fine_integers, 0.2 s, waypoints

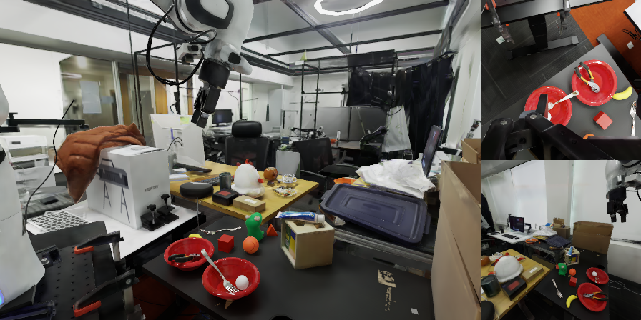R 426 19 507, -34 15 -93, 27 96 6, 88. Camera 151 -569 546, 57 80 -21, 81 -58 -1
42621,1934,50700,-3548,-27482,-1582,8780

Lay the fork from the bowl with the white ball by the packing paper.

44368,-695,43159,-7339,-26428,-2516,8780
